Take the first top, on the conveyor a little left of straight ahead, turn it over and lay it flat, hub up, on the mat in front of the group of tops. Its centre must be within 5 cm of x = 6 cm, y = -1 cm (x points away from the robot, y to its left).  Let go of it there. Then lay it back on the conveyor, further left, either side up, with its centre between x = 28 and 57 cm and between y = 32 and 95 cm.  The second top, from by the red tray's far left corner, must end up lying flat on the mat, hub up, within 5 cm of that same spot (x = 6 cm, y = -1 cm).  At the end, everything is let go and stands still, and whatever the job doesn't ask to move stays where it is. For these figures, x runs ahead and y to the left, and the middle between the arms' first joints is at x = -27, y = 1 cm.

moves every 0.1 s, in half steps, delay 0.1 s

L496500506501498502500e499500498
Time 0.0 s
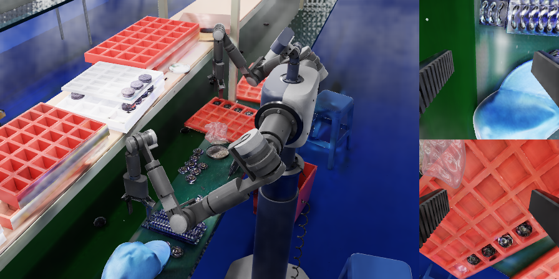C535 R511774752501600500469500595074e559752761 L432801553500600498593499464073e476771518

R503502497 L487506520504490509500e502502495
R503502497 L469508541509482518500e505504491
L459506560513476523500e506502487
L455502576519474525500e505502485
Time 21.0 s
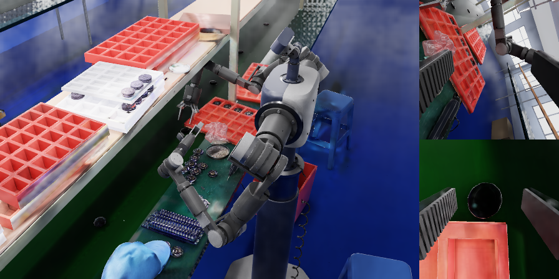C535 R466809741474587458414499551063e562760755 L492764652540511591552416487073e508792522

L590666498467558610500e433462547
L546654475470558603500e440462544
L508632462473554593500e448464538
L484600459477546576500e457468532
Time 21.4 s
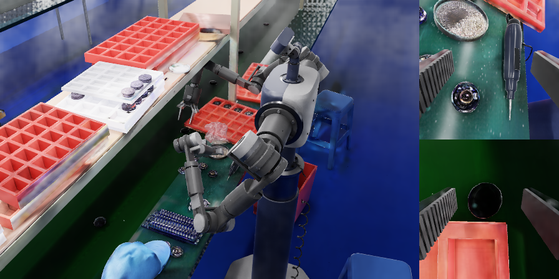C535 R466809741474587458414499551063e562760755 L508799650542566562591472469073e495785531

L476568467482536557500e467474526
L479536480488520535500e481484516
L493510494496508512500e492494507
hold
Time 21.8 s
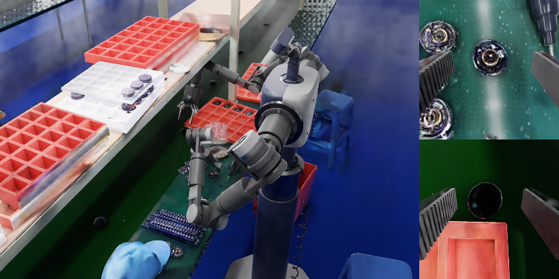C535 R466809741474587458414499551063e562760755 L504812644526585546587499451073e489780535

hold
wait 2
L501506504
L503512507
L506520510500500500496
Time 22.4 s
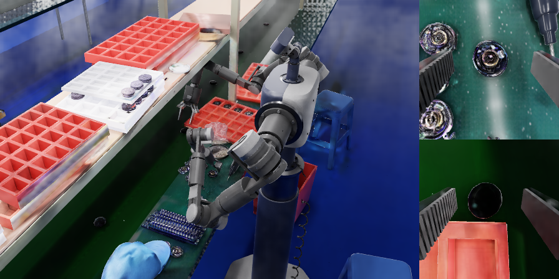C535 R466809741474587458414499551063e562760755 L504812645526585546587500450073e489780536

L507524512
L509524511498500501494
L508524514e520510511
L507524512e522512506
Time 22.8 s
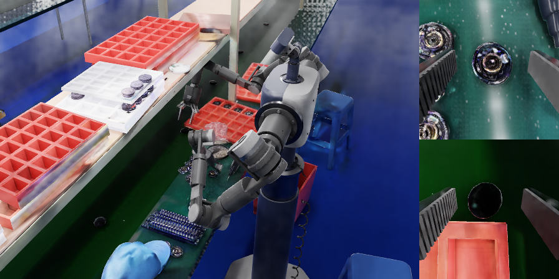C535 R466809741474587458414499551063e562760755 L505817647525585546587501450068e491781537

L509526507
L505524502
L502520499
L499510498499500498469
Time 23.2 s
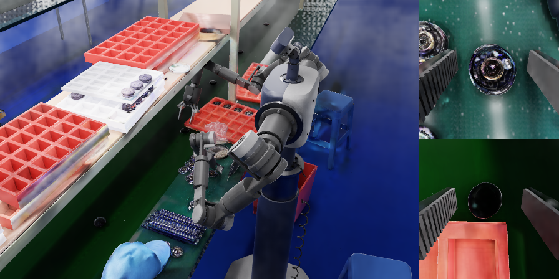C535 R466809741474587458414499551063e562760755 L506821649526585546587501450067e494783537

L502504499499500498469
L500502500500500500479
L501502497500500500490
L501500497500500500490
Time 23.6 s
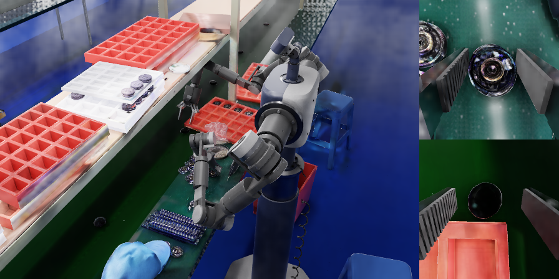C535 R466809741474587458414499551063e562760755 L506821649526585546587500450047e494783537

L502502499500500500490
L500472500
L500442500
L497426503
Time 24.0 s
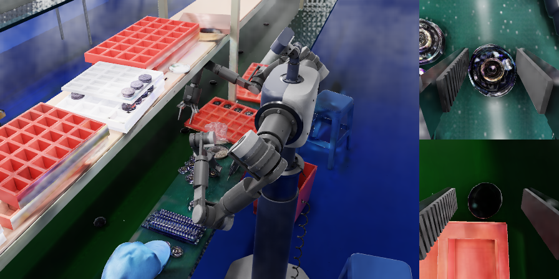C535 R466809741474587458414499551063e562760755 L506819648526585545587500450047e493782538

L499424503
L500454504
L498486505
hold
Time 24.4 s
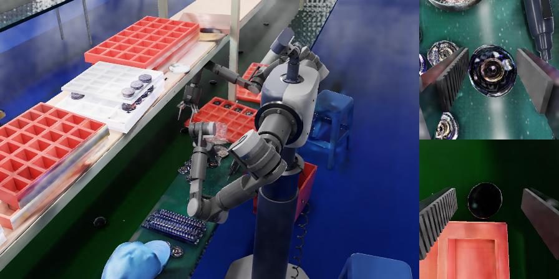C535 R466809741474587458414499551063e562760755 L506807649526585546587501450047e489779542

hold
L477500496500494500490e499502492
L412504484501476497490e495504472
L331510460501454497490e493508445
L262518419499436498490e490510422
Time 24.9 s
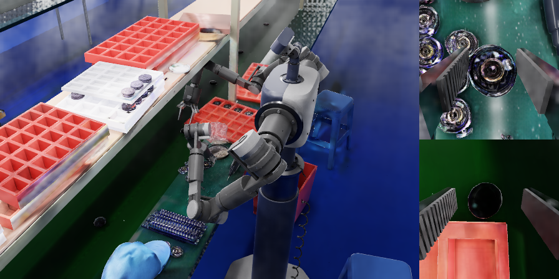C535 R466809741474587458414499551063e562760755 L493807647521584549592500461047e489779538

L231522373499426498490e492510411
L224522329499422498490e497508402
L243520297498424501490e499504406
L290514294498434501490e503500417
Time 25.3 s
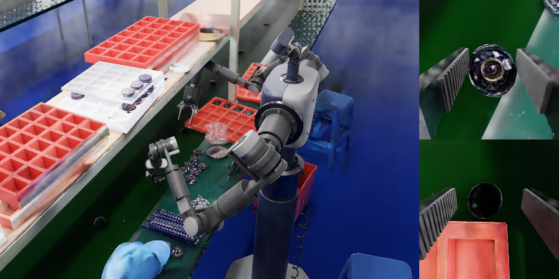C535 R466809741474587458414499551063e562760755 L438810619493584553599500514047e488781521

L345510319498448501490e504498434
L412504384498468501490e502498458
L468502453500488500490e501498482
L494502490
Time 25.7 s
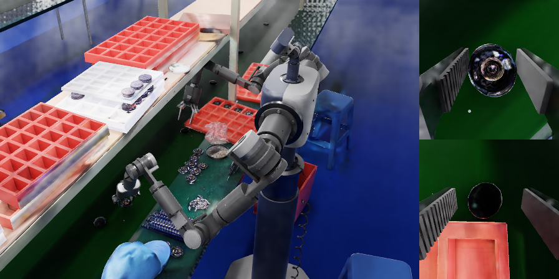C535 R466809741474587458414499551063e562760755 L410812588476585547590501544047e488781509

hold
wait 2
L500508500
L500514500
L500518500
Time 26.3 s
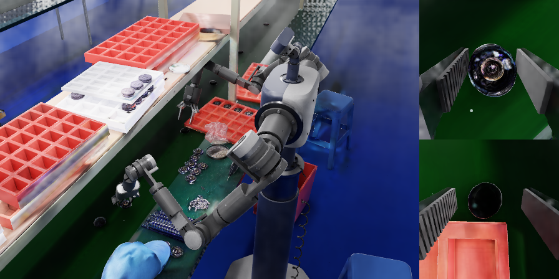C535 R466809741474587458414499551063e562760755 L409813587476585548589501545047e489781508

L500522500
L502524499
L502524499
L502522499
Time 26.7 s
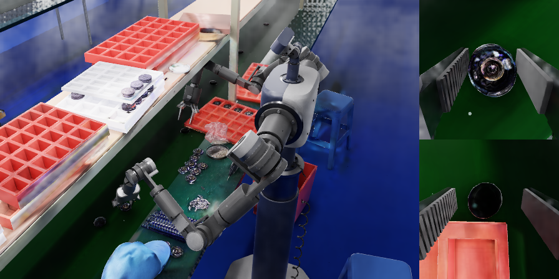C535 R466809741474587458414499551063e562760755 L409817587475584548589501545047e491782508

L502518499
L502510499499500498519
L500504500500500500519
L498500501500500500516
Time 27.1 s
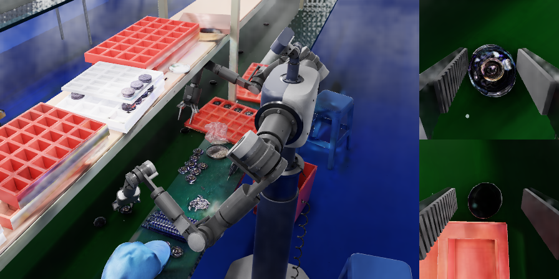C535 R466809741474587458414499551063e562760755 L409820587476585547589500545054e492783507

L502502499500500500505
hold
hold
hold
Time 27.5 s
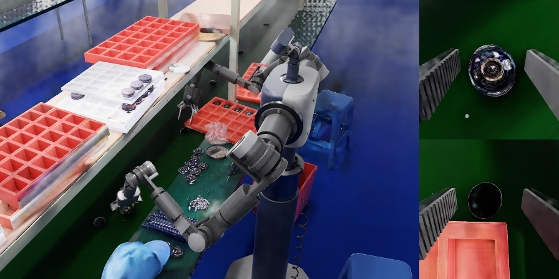C535 R466809741474587458414499551063e562760755 L409821587476585547589500545063e491783507

L500476500
L500452500
L496442501
L496442501
L496464501
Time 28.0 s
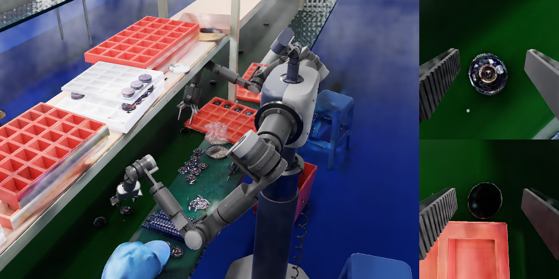C535 R466809741474587458414499551063e562760755 L410812588477585547589500545063e489781508

L496486501
hold
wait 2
R499508498
R499514496
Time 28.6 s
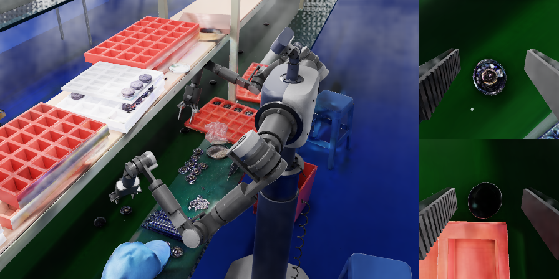C535 R466810741474587458414499551063e562761755 L409809588476585548590500545063e487780509

R501518491
R500522489
R500526489498498501500
R500526489
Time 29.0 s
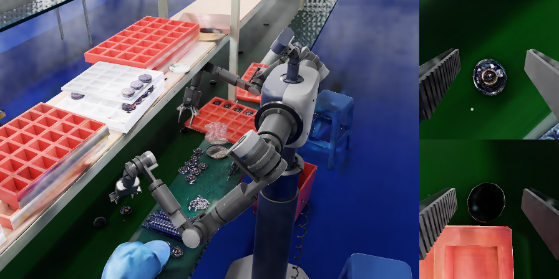C535 R466813740474587457414499551063e562762754 L409809588476585548589500545063e487780509

R503526490
R501526493
R501522497
R502520499
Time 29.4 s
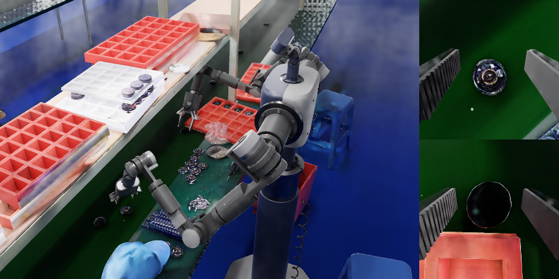C535 R466818738474586457414499550063e563764753 L409809588476585548589500545063e487780509

R500510500499500498472
R499504498499500498472
R499500498500500500481
R500498500501500502489
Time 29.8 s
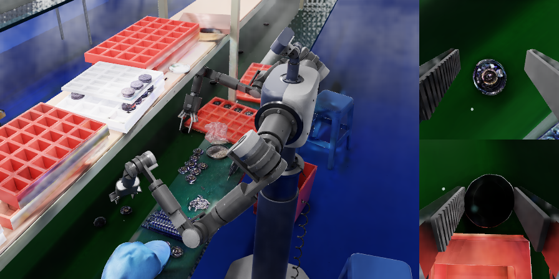C535 R466821738475586456414500551047e563765752 L409809588476585548589500545063e487780509

R500500500500500500489
R500500500500500500489
R498486501
R501474502
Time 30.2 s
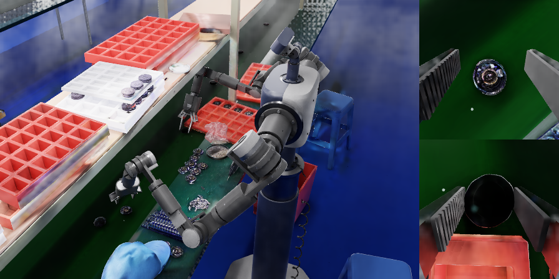C535 R466821738475586456414500550047e563764752 L409809588476585548589500545063e487780509

R499454498497500499490
R500438496495502498490
R499440487485508495490
R503452480475510493490
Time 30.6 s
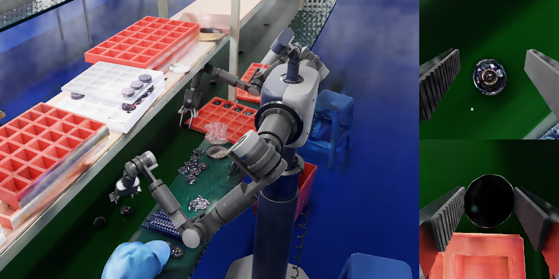C535 R467812736476585454414504552047e561762753 L409809588476585548589500545063e487780509

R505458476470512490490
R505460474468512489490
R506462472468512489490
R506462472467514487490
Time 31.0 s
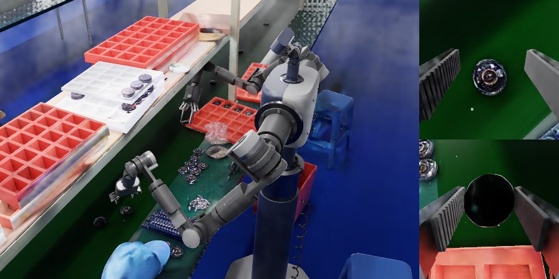C535 R468803731477575438420523556045e559760753 L409809588476585548589500545063e487780509

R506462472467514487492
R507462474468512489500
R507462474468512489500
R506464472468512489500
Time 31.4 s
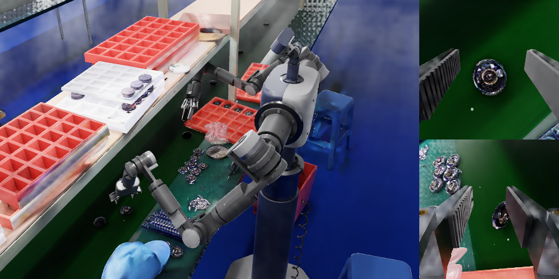C535 R469793725476560423429543555033e557761751 L409809588476585548589500545063e487780509

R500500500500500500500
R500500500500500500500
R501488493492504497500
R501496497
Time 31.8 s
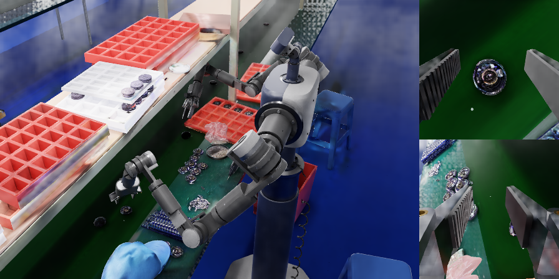C535 R470790723475553419432550554033e557762750 L409809588476585548589500545063e487780509

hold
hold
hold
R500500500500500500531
